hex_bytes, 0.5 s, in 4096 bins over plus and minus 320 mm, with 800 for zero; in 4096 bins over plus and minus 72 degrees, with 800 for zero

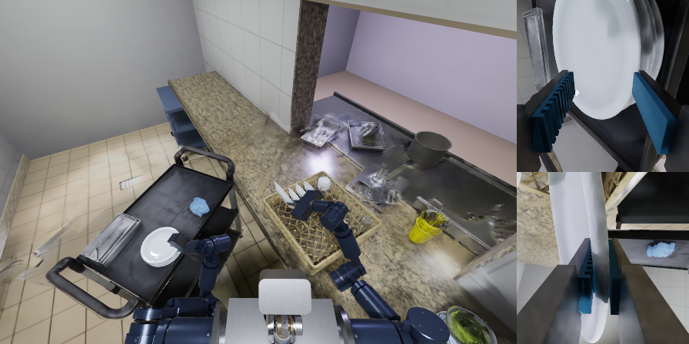R 139 923 678, -57 60 56, -62 14 -78, 8. L -439 1014 485, -69 65 31, 61 76 -23, 40. Camera 1181, -2 71 70, 100 3 0

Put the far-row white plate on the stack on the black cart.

70A8EF79F83E7443B8FFF800800800800800800914
